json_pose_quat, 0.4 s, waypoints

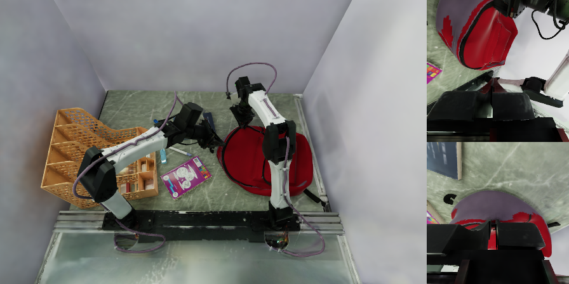R 431 -181 102, 17 11 -98, 52 -85 -1, 9. L 262 -73 221, 27 -76 -59, 20 -55 81, 0. Camera -185 -18 960, 52 -2 -85, 0 -100 3
{"right": {"position": [0.431, -0.181, 0.102], "rotation": [0.033, -0.958, -0.269, -0.096], "gripper": 0.009}, "left": {"position": [0.262, -0.073, 0.221], "rotation": [0.449, 0.877, 0.155, 0.074], "gripper": 0.000}}

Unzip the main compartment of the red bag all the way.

{"right": {"position": [0.419, -0.158, 0.106], "rotation": [0.043, -0.946, -0.308, -0.093], "gripper": 0.000}, "left": {"position": [0.261, -0.073, 0.219], "rotation": [0.446, 0.878, 0.156, 0.073]}}
